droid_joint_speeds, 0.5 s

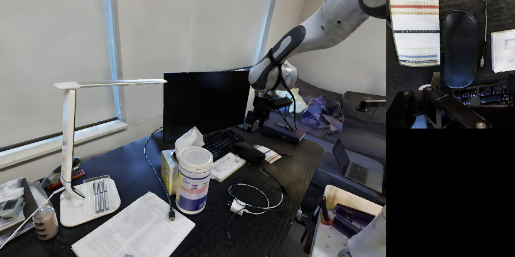R joints -17 22 -17 -120 12 141 -26, 483 -330 160, 0 0 -100, 26 97 0, 84. Camera 236 543 564, 51 -73 -45, -79 -61 9

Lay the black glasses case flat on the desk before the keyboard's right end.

done
